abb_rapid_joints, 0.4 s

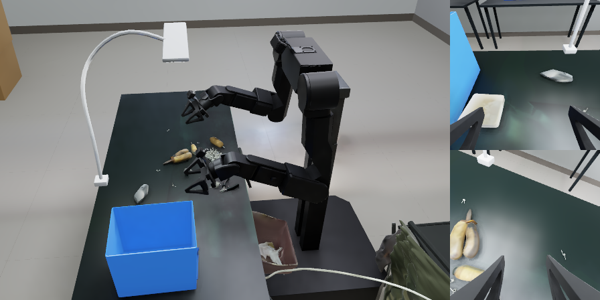R joints -1 19 1 -112 -14 14 55, 433 -235 125, 81 16 -56, 31 -93 19, 49. L joints -2 -5 1 114 5 1 -44, 439 227 139, 93 0 -38, 0 -100 0, 99. Camera 432 1384 1056, -9 -82 -56, -99 11 0
T_ROB_R: MoveAbsJ [-1.1,18.6,0.7,-112.1,-13.8,13.8,55.0], vmax, fine, tool0;
T_ROB_R: g_MoveTo 49.1;
T_ROB_L: MoveAbsJ [-2.3,-5.0,0.9,113.6,4.9,1.4,-43.5], vmax, fine, tool0;
T_ROB_L: g_MoveTo 99.3;

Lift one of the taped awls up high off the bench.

T_ROB_R: MoveAbsJ [-7.1,26.7,5.6,-110.2,-22.3,24.7,63.1], vmax, fine, tool0;
T_ROB_R: g_MoveTo 49.4;
T_ROB_L: MoveAbsJ [-2.4,-5.2,1.1,113.3,5.2,1.3,-43.1], vmax, fine, tool0;
